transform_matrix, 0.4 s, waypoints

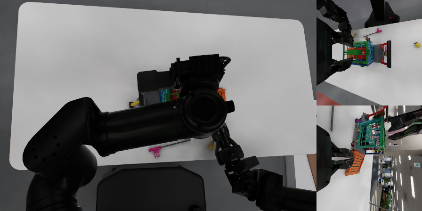R 376 -161 46, 94 23 -27, 24 -97 1, 0. L 436 -23 197, 1 -26 -97, 100 4 -1, 44. Camera 300 194 843, 15 -18 -97, -3 -98 18
right matrix: 0.256 0.245 0.935 0.376 0.078 -0.970 0.232 -0.161 0.964 0.014 -0.267 0.046; gripper: 0.000
left matrix: -0.043 0.999 0.005 0.436 0.965 0.043 -0.259 -0.023 -0.259 -0.006 -0.966 0.197; gripper: 0.044

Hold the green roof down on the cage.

right matrix: 0.257 0.191 0.947 0.372 0.062 -0.982 0.181 -0.161 0.964 0.013 -0.264 0.032
left matrix: -0.043 0.999 0.010 0.436 0.964 0.044 -0.260 -0.024 -0.261 -0.001 -0.965 0.196
